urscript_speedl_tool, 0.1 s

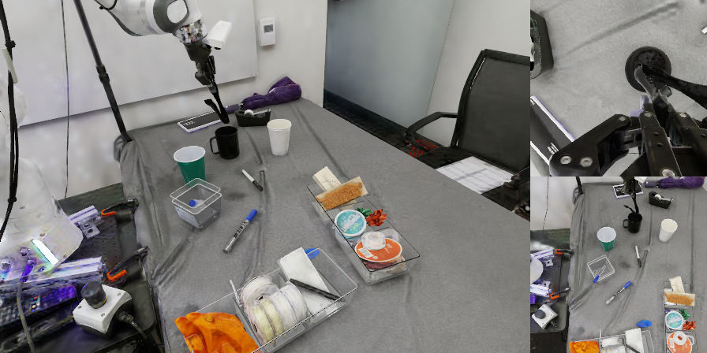R -191 340 1024, 17 97 18, -15 21 -97, 8. Camera 610, -3 57 82, 100 6 0

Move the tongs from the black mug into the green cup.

speedl(in_tool([-0.011, 0.120, -0.051, -0.27, -0.10, 0.53]), a=5)
rq_move(254)
